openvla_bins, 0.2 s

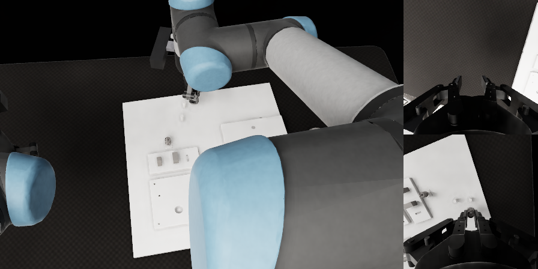R -17 -96 856, 0 49 87, 18 -86 48, 14. L -341 82 669, 0 50 86, 95 -26 15, 42. Camera 760, 0 -50 -87

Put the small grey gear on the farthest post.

119 128 130 128 125 122 1 128 128 128 128 128 128 127
